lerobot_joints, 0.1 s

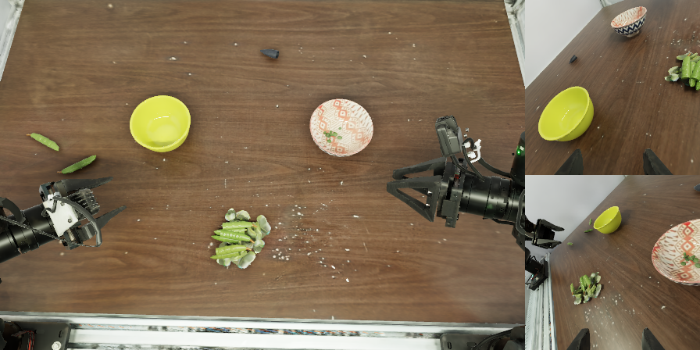R joints 9 72 23 11 -57 3, 250 -218 138, 29 90 -34, 71 -44 -56, 36. L joints -17 52 6 20 34 40, 226 232 112, 55 -75 -37, -82 -41 -39, 44. Camera 31 -19 726, 36 2 -93, 3 -100 -1
{"right_j1.pos": 9.3, "right_j2.pos": 72.0, "right_j3.pos": 23.2, "right_j4.pos": 11.5, "right_j5.pos": -57.5, "right_j6.pos": 3.5, "right_grip.pos": 40, "left_j1.pos": -17.1, "left_j2.pos": 52.2, "left_j3.pos": 6.2, "left_j4.pos": 20.0, "left_j5.pos": 34.1, "left_j6.pos": 40.5, "left_grip.pos": 49}

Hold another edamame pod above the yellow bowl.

{"right_j1.pos": 9.3, "right_j2.pos": 72.0, "right_j3.pos": 23.2, "right_j4.pos": 11.5, "right_j5.pos": -57.5, "right_j6.pos": 3.5, "right_grip.pos": 41, "left_j1.pos": -2.6, "left_j2.pos": 54.4, "left_j3.pos": 15.5, "left_j4.pos": -7.4, "left_j5.pos": 30.9, "left_j6.pos": 54.8, "left_grip.pos": 51}
